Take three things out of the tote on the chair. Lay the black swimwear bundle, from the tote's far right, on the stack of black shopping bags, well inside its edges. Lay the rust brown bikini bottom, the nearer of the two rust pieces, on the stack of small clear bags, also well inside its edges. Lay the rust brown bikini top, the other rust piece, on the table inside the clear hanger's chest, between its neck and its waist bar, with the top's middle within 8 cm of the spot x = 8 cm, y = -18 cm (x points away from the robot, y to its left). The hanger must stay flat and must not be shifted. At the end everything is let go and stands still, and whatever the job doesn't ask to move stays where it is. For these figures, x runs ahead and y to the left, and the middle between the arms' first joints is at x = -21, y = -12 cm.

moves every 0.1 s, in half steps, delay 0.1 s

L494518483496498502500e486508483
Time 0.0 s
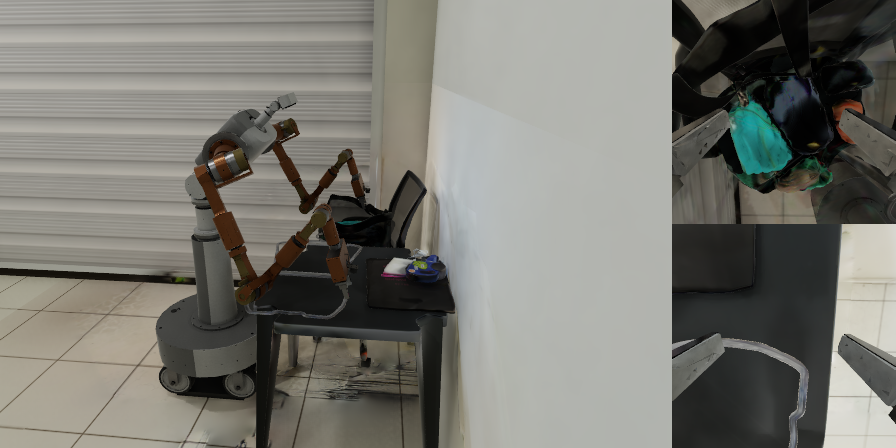C519 R513676580527596497489501401084e439671580 L542674808530595498489501401084e469671822

L474562435489492507500e443524442
L448608381479486512500e396534399
L416632349476480517500e359530373
L396626345478480521500e348512370
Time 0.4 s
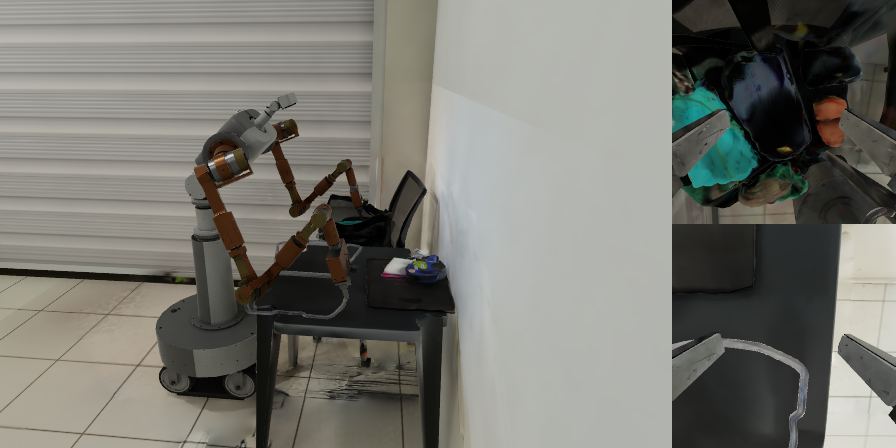C519 R513676580527596497489501401084e439671580 L535689791526596490497490401084e456675809

L398600367482484518500e368496388
L430560413489490511500e411490430
L468520463495496507500e465494472
L493502493
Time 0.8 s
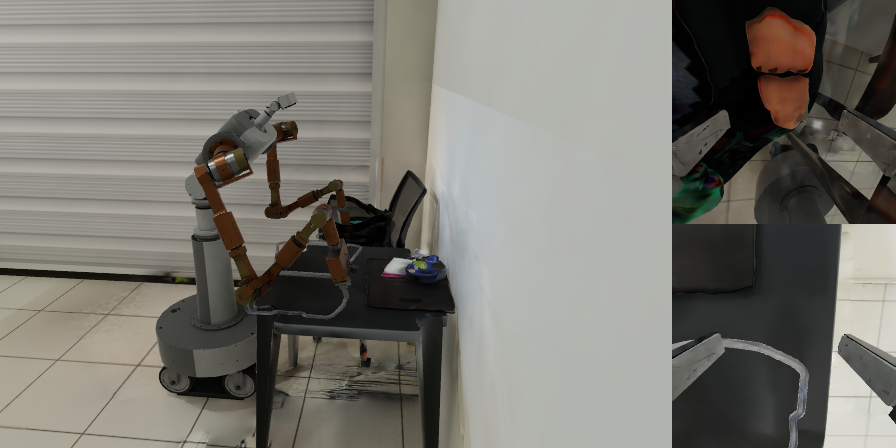C519 R513676580527596497489501401084e439671580 L518708767515597481509479403084e432676789

hold
hold
hold
hold
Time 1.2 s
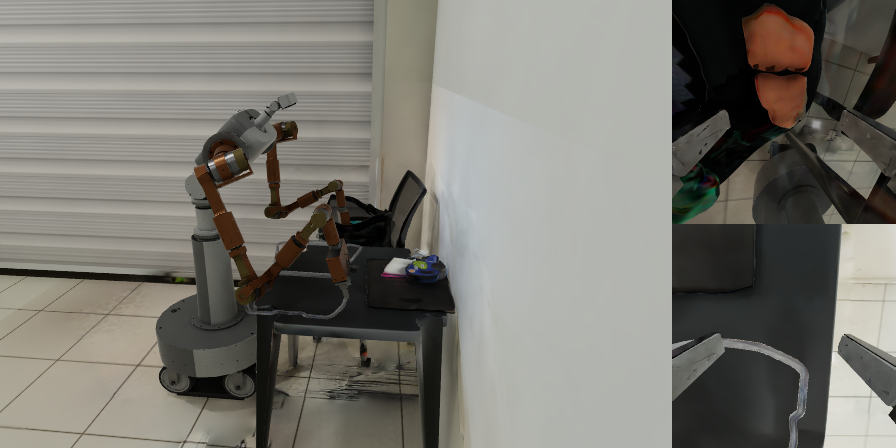C519 R513676580527596497489501401084e439671580 L518708767515597481509479403084e432676789

hold
hold
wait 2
L502512502500498498500
L504522504500496498500
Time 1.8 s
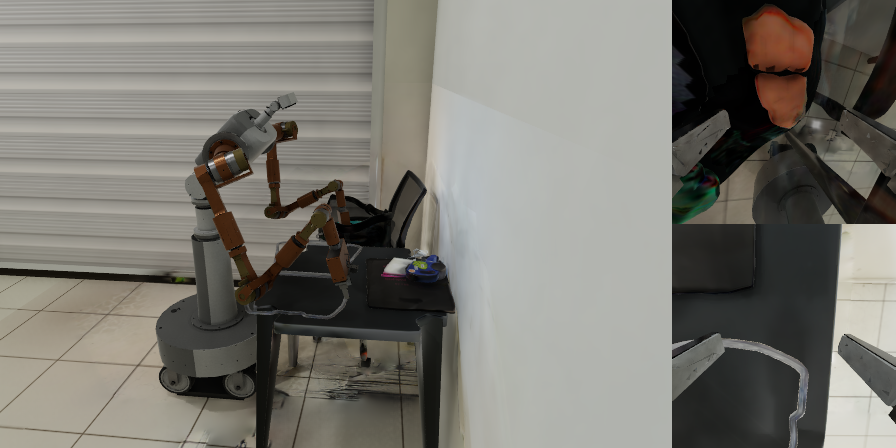C519 R513676580527596497489501401084e439671580 L518708767516597480509479403084e432676790

L504524504e499508546
L504526502502498500500e505508558
L502526504
L502524498
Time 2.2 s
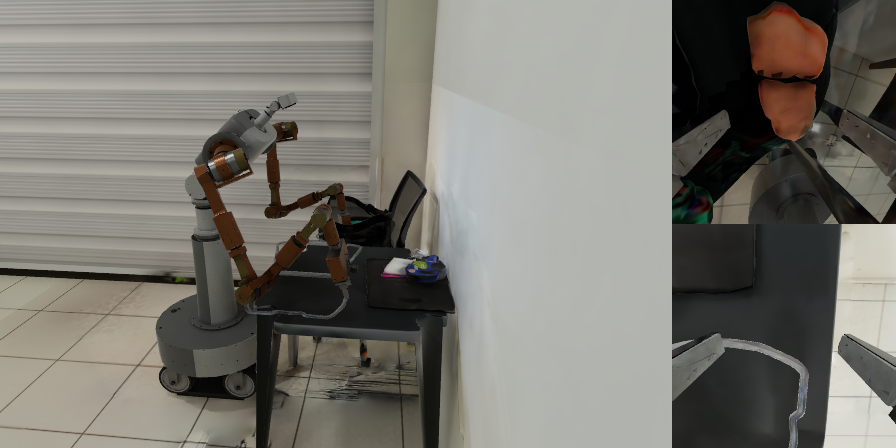C519 R513676580527596497489501401084e439671580 L520713768517597481512479403084e431677797

L502526496e502504534
L504526496e507504543
L504524498
L502524496
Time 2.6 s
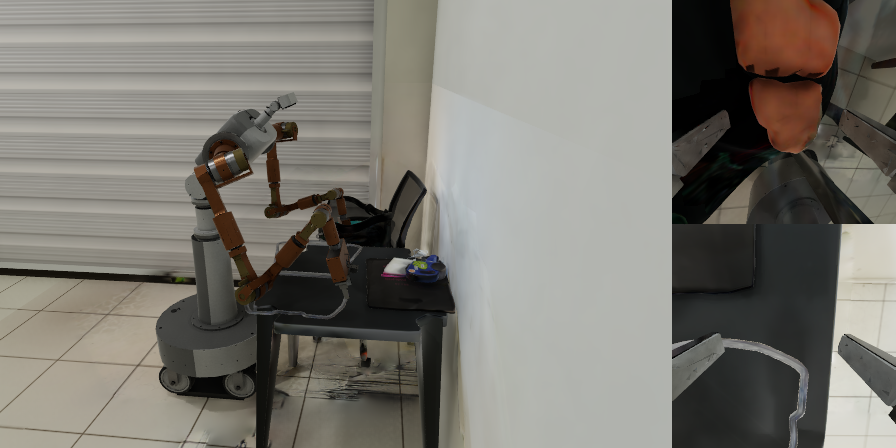C519 R513676580527596497489501401084e439671580 L520718766517597482512479403084e431677801

L502520496
L502518496e507502529
L500510498500498500494e507502529
L500502504500500500494
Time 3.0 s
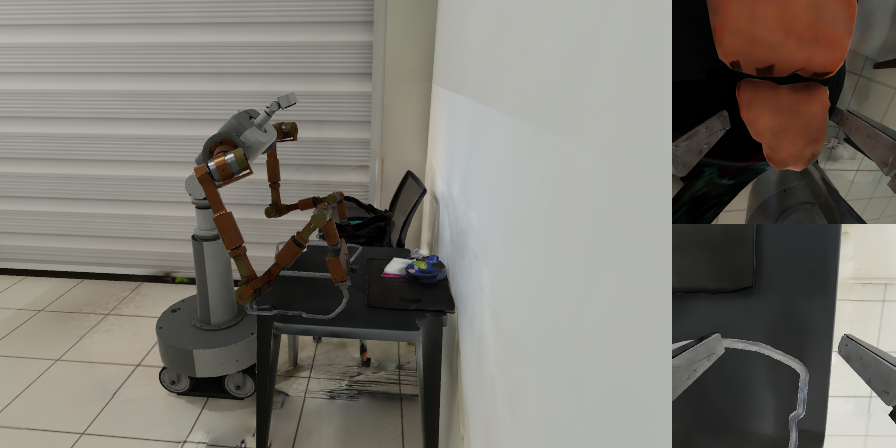C519 R513676580527596497489501401084e439671580 L520722765517597482512479403082e432678804

L500500500500500500488
L500500500500500500488
L500500500500500500488
L500500500500500500488
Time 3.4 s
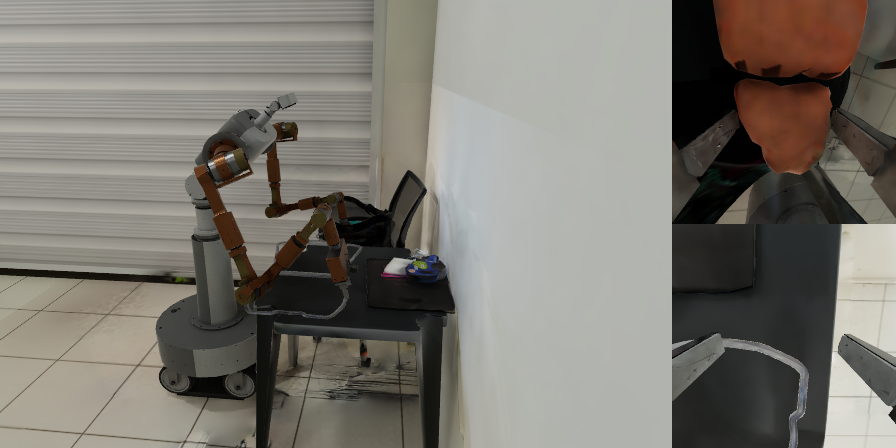C519 R513676580527596497489501401084e439671580 L521723766518597482513479403067e432678806

L500500500500500500488
L500500500500500500494
L500500500500500500494
L496490504500500500494
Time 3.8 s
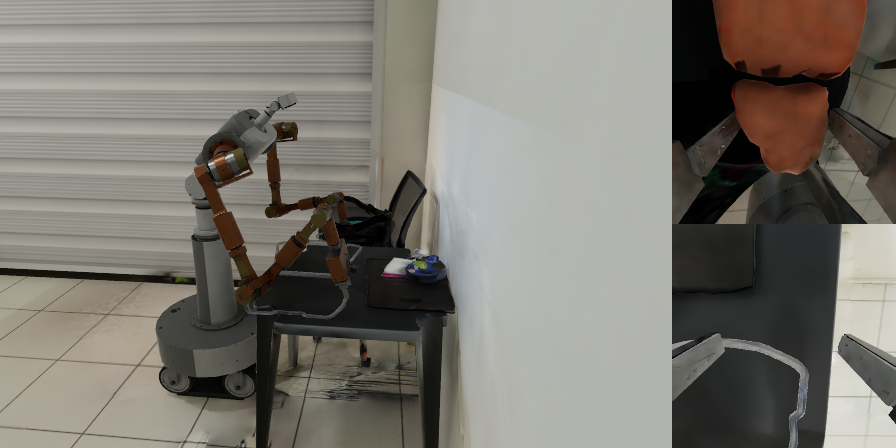C519 R513676580527596497489501401084e439671580 L521723766518597482513479403065e432678806

L493482507500500500504
L493478509
L491478509e505500524
L493478509e509500525
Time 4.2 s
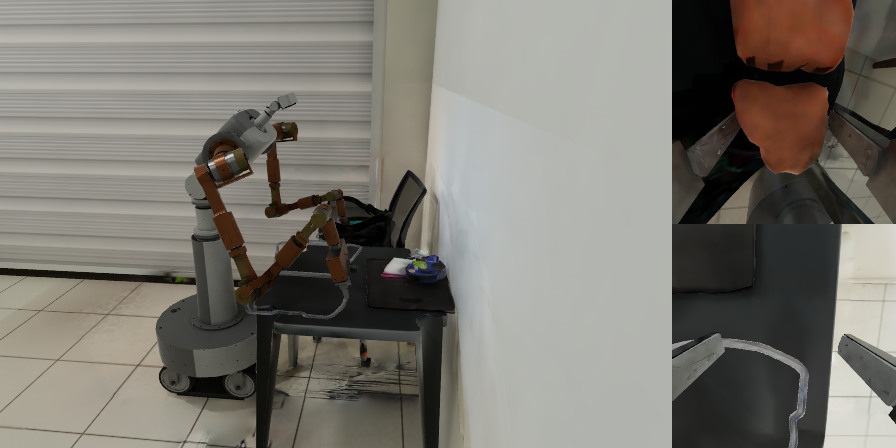C519 R513676580527596497489501401084e439671580 L519719767517597481513479403065e432678806

L495480511
L497480510
L497478510
L497478510
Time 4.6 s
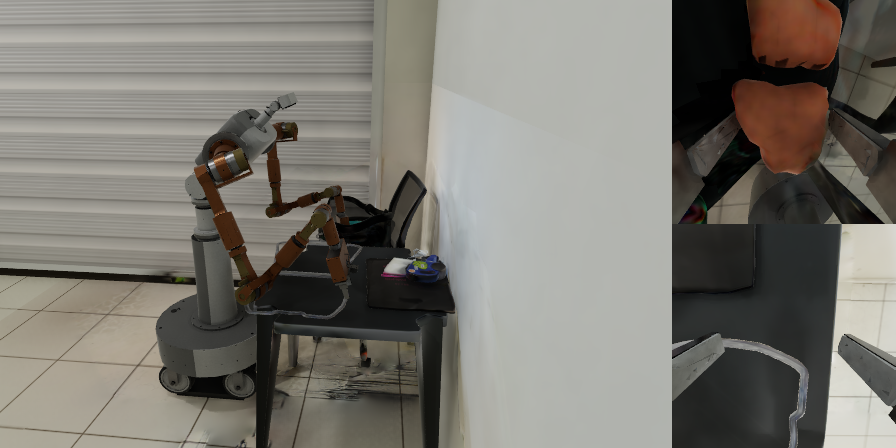C519 R513676580527596497489501401084e439671580 L517715769517597481512479403065e433678809

L497478508
L498488504
Le505500511
Le505500511
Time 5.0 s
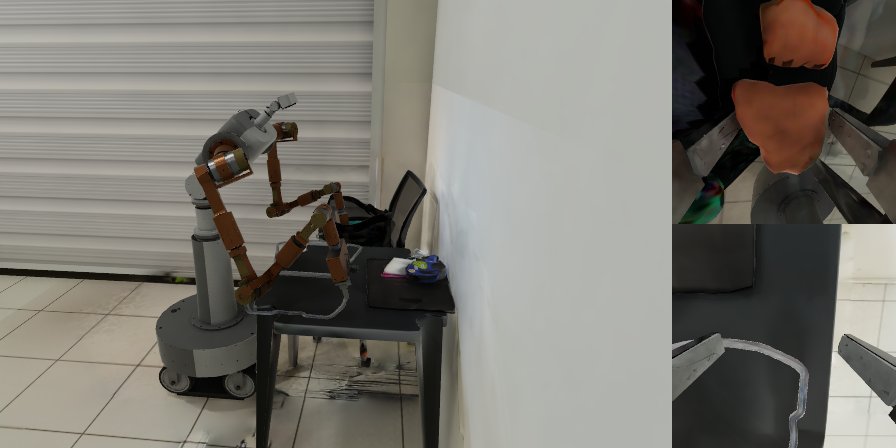C519 R513676580527596497489501401084e439671580 L517712770517597482513480403065e433678810

hold
hold
hold
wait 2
L510486501e513500490
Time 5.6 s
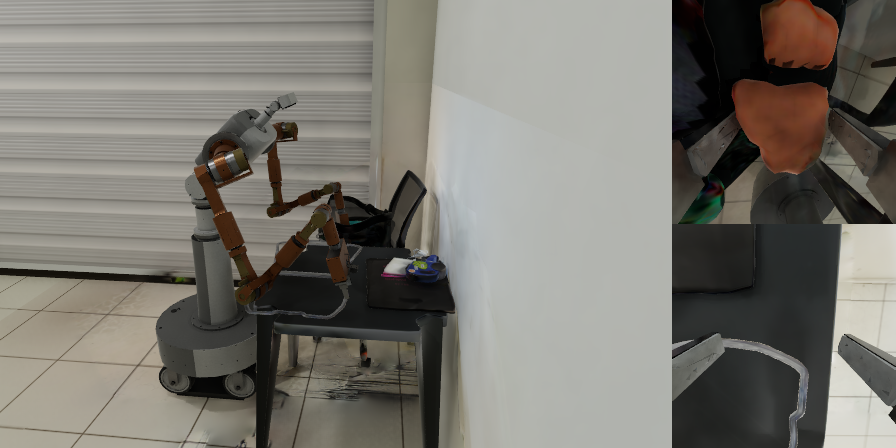C519 R513676580527596497489501401084e439671580 L517712770517597482513480403065e435678810

L540452497504500498500e548500460
L570412492505500493500e588494423
L583376486503498494500e617480396
L576354481e633462380
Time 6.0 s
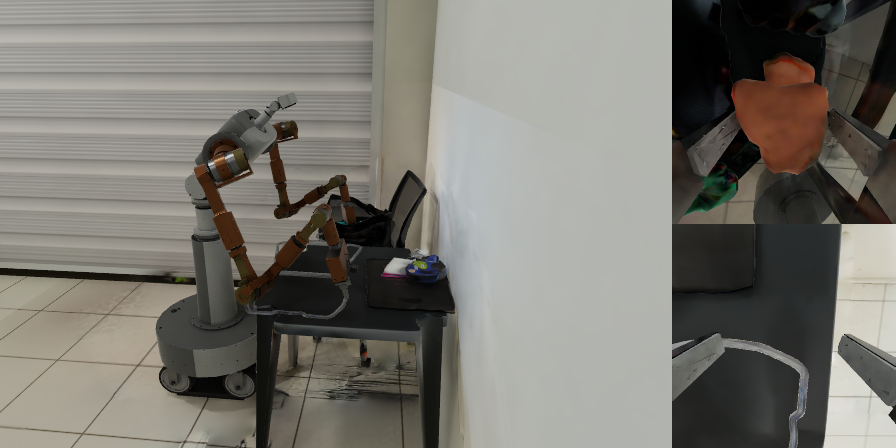C519 R513676580527596497489501401084e439671580 L527698771519597485512483402065e447676800

L558346477496500498500e633444380
L535358474494502501500e616434392
L520386478494502501500e589438415
L508430485e553458450
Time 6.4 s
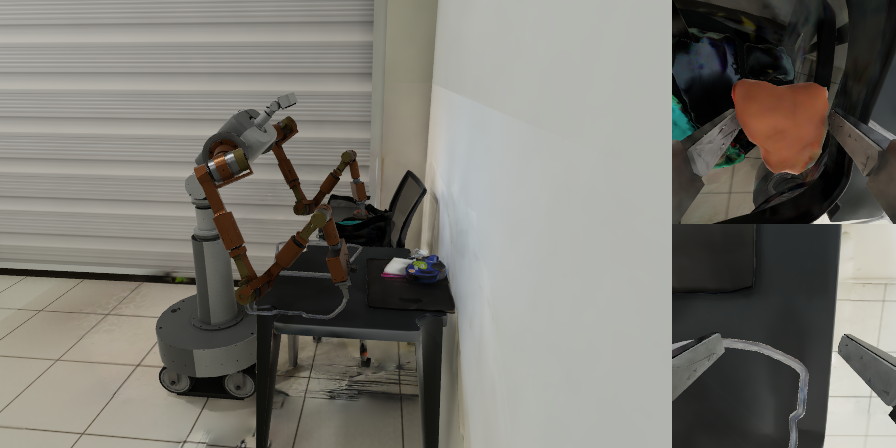C519 R513676580527596497489501401084e439671580 L537668767519597484512481403065e472666778

L503472494e522482481
L500494498
hold
hold
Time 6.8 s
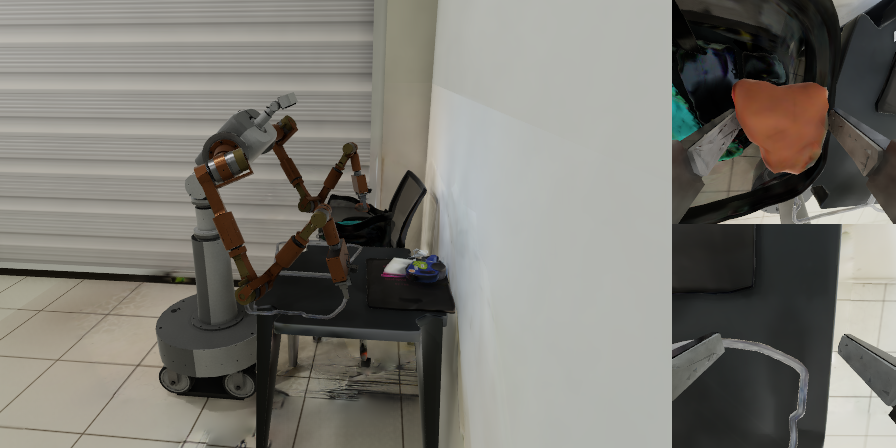C519 R513676580527596497489501401084e439671580 L538662765519597482512480403065e478661772

hold
L507500493500502500500e506496497
L523496471500508498500e511492495
L539492439499514494500e519486490
L554486409499518492500e524478483
L563486384499524490500e532472480
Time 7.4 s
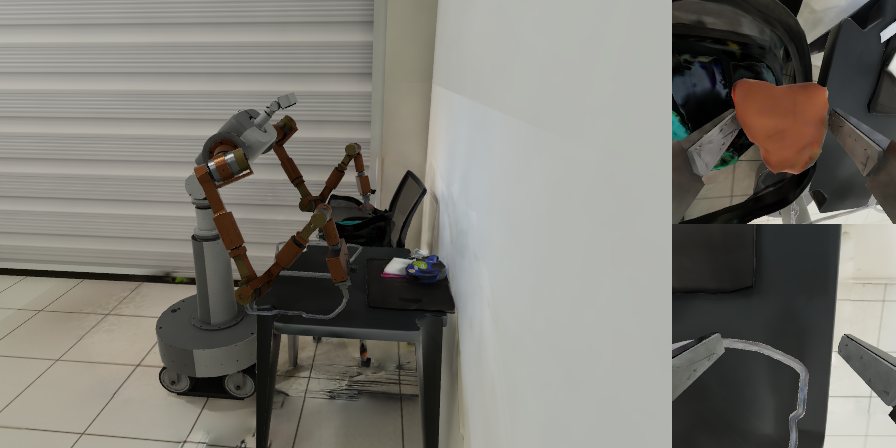C519 R513676580527596497489501401084e439671580 L544661756520596481504480402065e480659771

L565486362497528490500e536466478
L559488346497528490500e537460474
L550492337497526490500e539456471
L539500334495526494500e539454471
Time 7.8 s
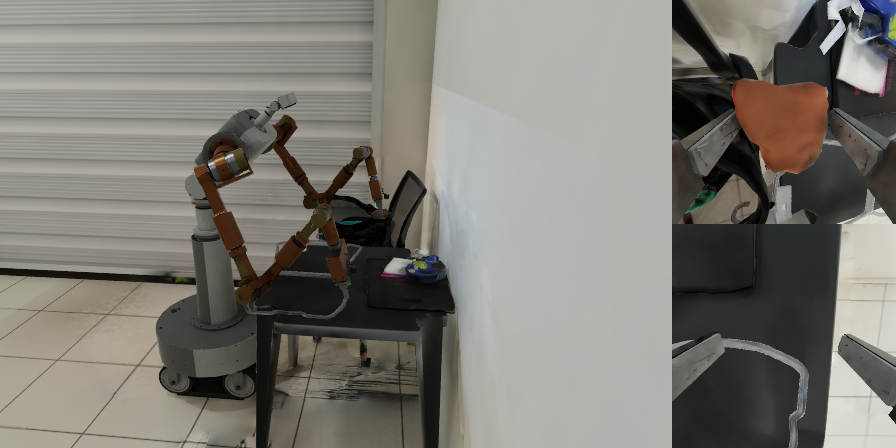C519 R513676580527596497489501401084e439671580 L557659725523594475483478404065e487652766

L530506340496524496500e539450471
L521512353496518498500e537448474
L515518369496514500500e533450474
L513520388496510500500e530452476
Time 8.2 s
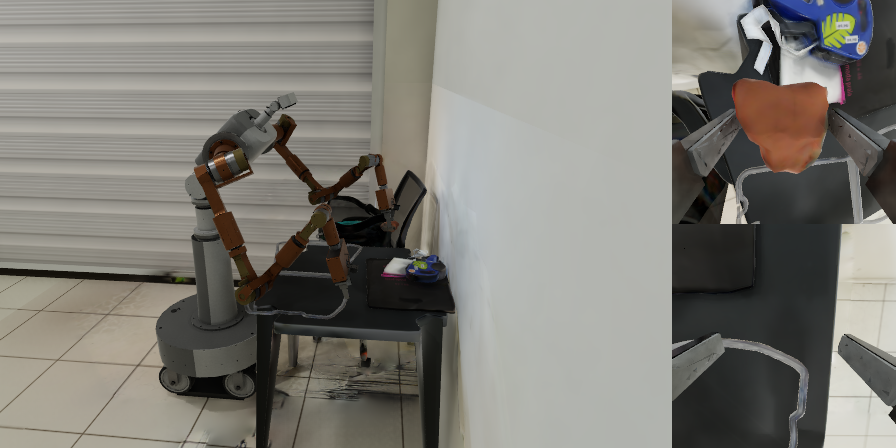C519 R513676580527596497489501401084e439671580 L563662692520593468467475409065e495641760

L512522408498506500500e526454479
L512522430498504502500e522460481
L510518448e516466484
L510512467e511476489
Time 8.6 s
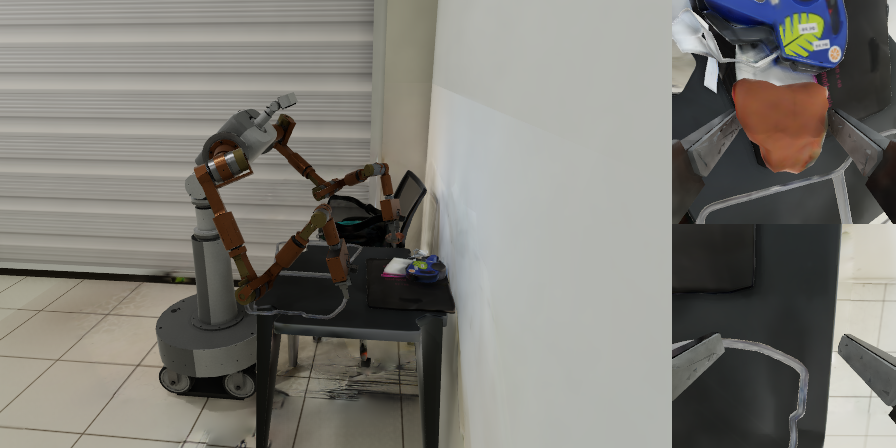C519 R513676580527596497489501401084e439671580 L566666674517592465464473411064e500633756

L506508481498498500500e506486495
L501502494e502496500
hold
hold
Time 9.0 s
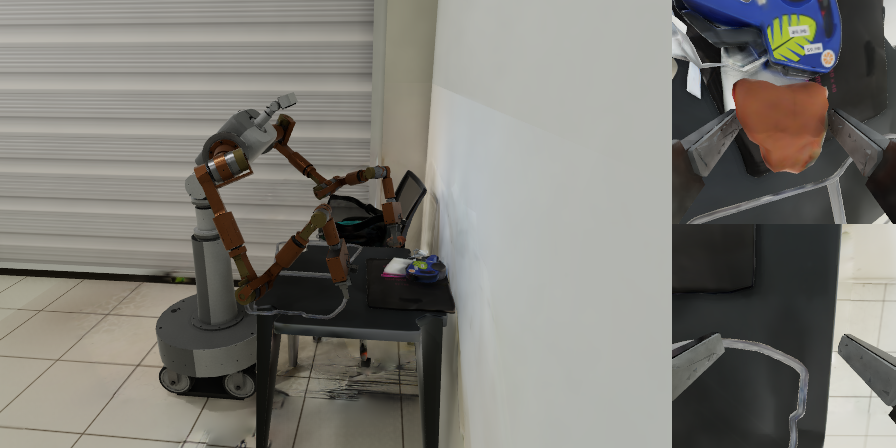C519 R513676580527596497489501401084e439671580 L566668669517592464464472411064e502630754

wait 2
L504510498502500502500
L508522497504500504500
L510524497504500504500
L507522495504502504500e518476500
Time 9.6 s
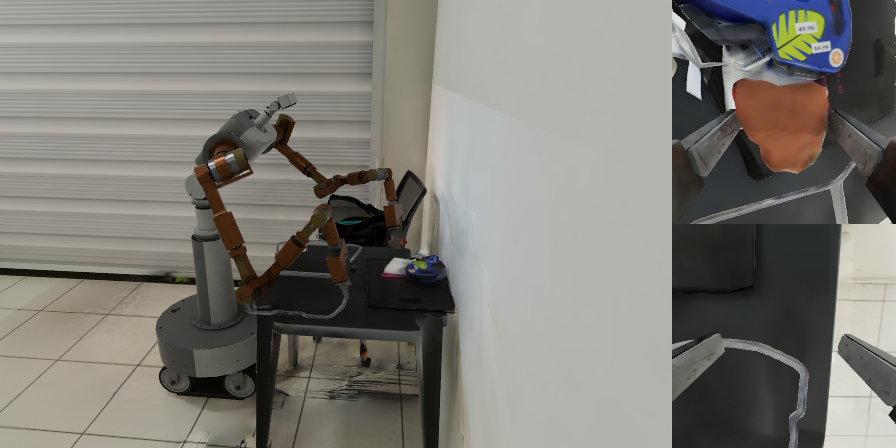C519 R513676580527596497489501401084e439671580 L568671669515593466465473410064e502628754

L507522495504502504500e520474502
L510520499504500504500
L508520497504498504500
L507522495504500504500
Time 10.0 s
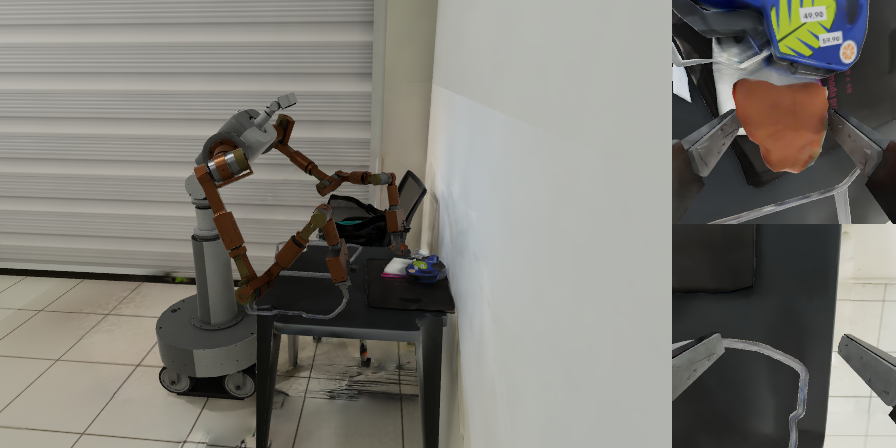C519 R513676580527596497489501401084e439671580 L569677668512594469466475409064e505623752

L507524495504500504500
L508522497504500504500
L504520498e507474489
L504520496
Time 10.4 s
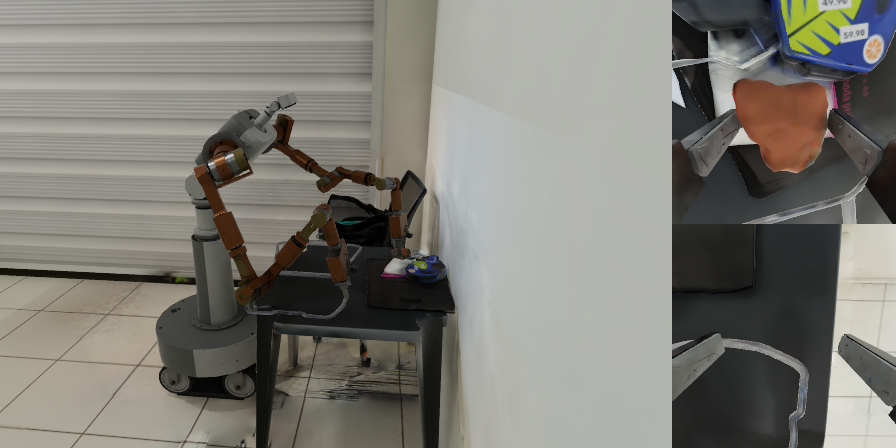C519 R513676580527596497489501401084e439671580 L571681668510596472466477409064e505618748

L504524500
L500524500
L500520500
L500514502e502490496
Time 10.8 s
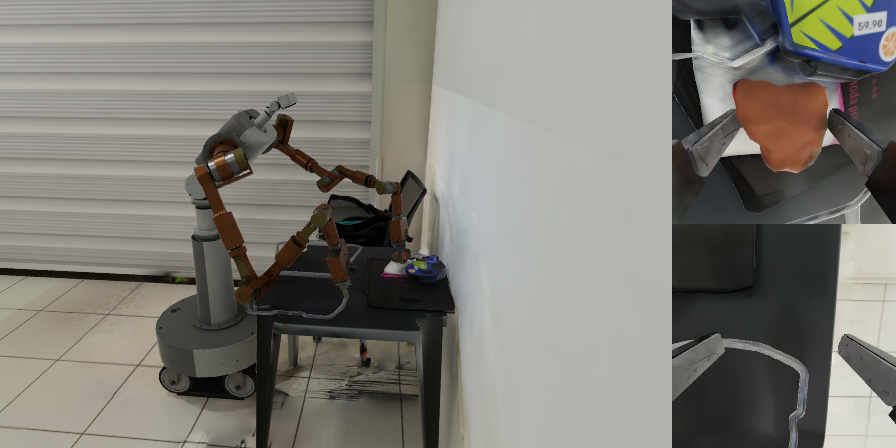C519 R513676580527596497489501401084e439671580 L571686667509596472466477409064e505616748

L498510500e502490496
L500512502e499488494
L500508500e499488492
Le499488492
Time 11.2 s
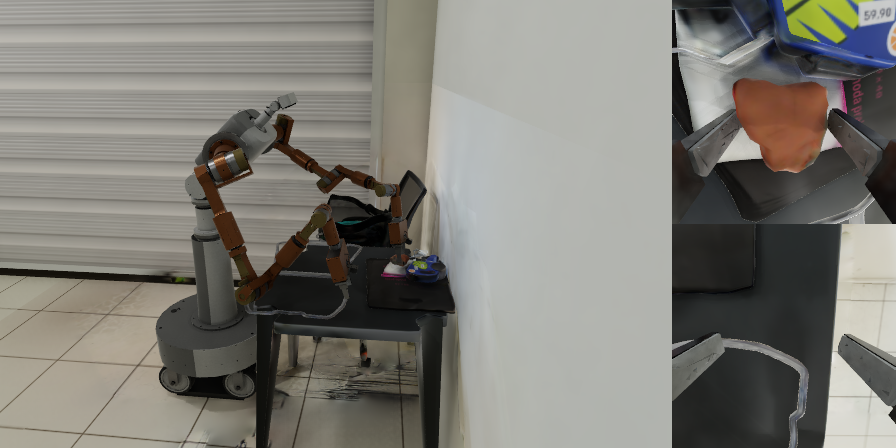C519 R513676580527596497489501401084e439671580 L570688666510595472465477409064e505616747

L500498500502500502520e501490494
L500498500502500502520e501488494
L500498500500500500506
L500498500
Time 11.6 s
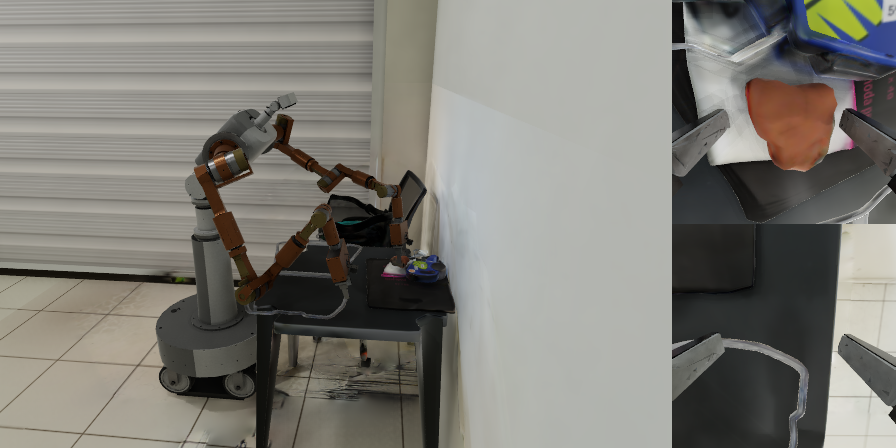C519 R513676580527596497489501401084e439671580 L571689667509596473466478409084e505615747

L500488504
L499478506
L499476506
L499476506
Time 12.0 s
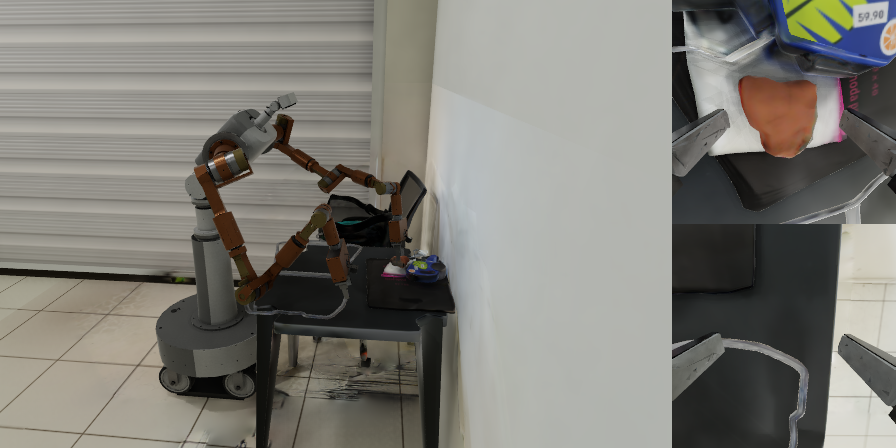C519 R513676580527596497489501401084e439671580 L570685667509596472466477409084e506616748

L498476504
L498476504
L500476502e516490514
L500476500e517486512
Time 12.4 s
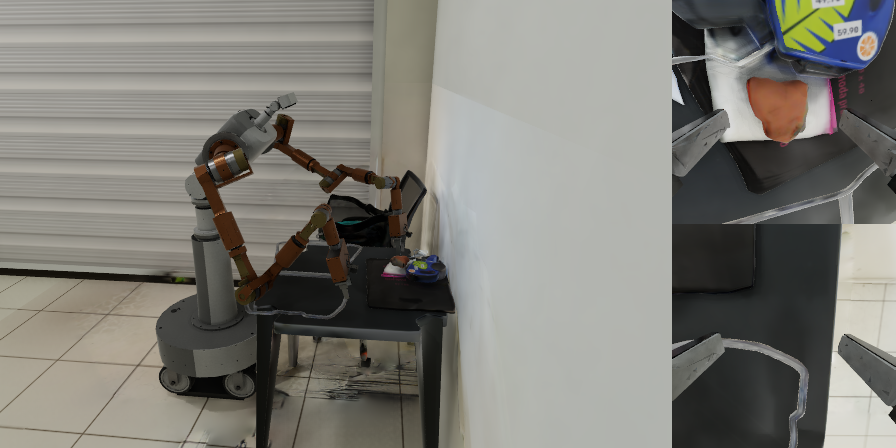C519 R513676580527596497489501401084e439671580 L570680667509596472466477409084e507616750

L502474502
L500474500
L500486500
hold
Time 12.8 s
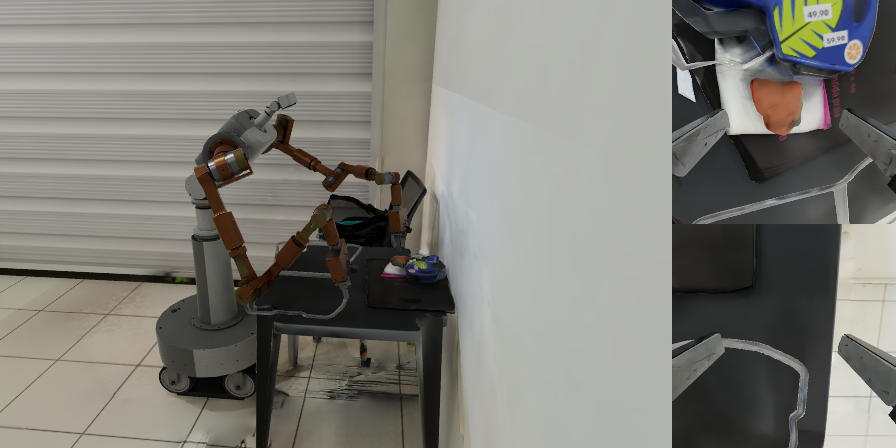C519 R513676580527596497489501401084e439671580 L570675668509596473466477409084e510614752

hold
hold
L500500502e503504506
L505500509498502500500e508510517
L508502521494504501500e514522535
